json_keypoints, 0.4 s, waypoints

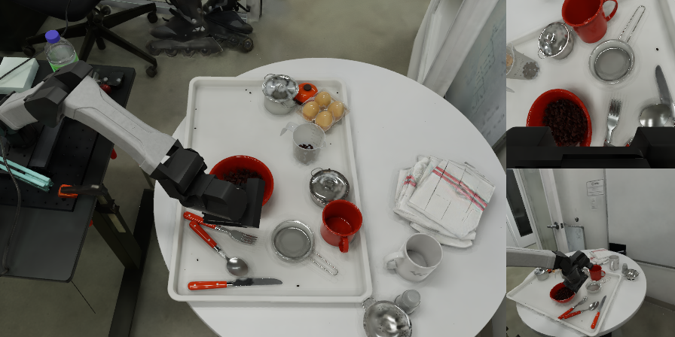R 505 -135 112, 48 26 -84, -6 -94 -32, 34. Camera 599 -579 1030, -5 52 -85, 100 9 0
{"arm": {"points": [446.9, -166.3, 212.9, 506.3, -109.8, 121.2, 503.3, -161.1, 103.7]}}

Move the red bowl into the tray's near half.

{"arm": {"points": [463.5, -155.0, 182.1, 519.1, -97.3, 88.9, 515.3, -147.8, 70.8]}}
